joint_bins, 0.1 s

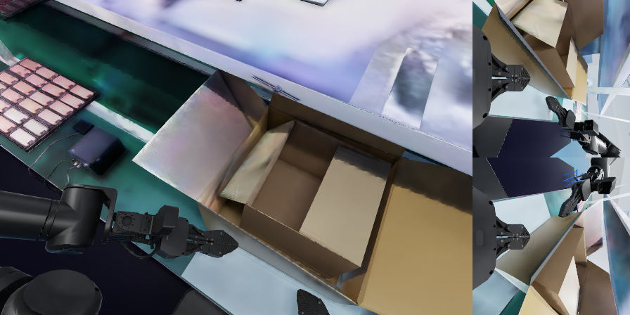R joints 6 -83 51 -154 -39 11 -19, 239 -49 100, 47 71 -52, 84 -54 3, 0. L joints 141 71 88 -144 42 -16 -5, 245 150 137, 45 -75 -47, -87 -50 -4, 0. Camera 131 66 758, 46 28 -84, 52 -85 0

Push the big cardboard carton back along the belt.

128 128 128 128 128 128 128 0 129 134 126 134 125 127 131 0
